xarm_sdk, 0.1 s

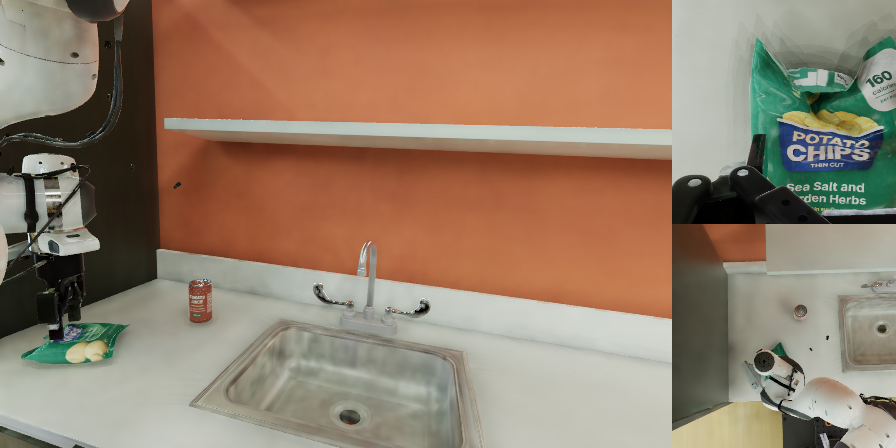R 393 340 58, 0 0 -100, 84 55 0, 76. Camera -84 -352 411, 95 26 -16, 27 -96 5
arm.set_servo_cartesian([393.4, 340.2, 58.3, 179.9, 0.3, 123.1])
arm.set_gripper_position(742)

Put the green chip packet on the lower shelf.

arm.set_servo_cartesian([394.4, 344.2, 53.0, 180.0, -0.4, 123.0])
arm.set_gripper_position(491)
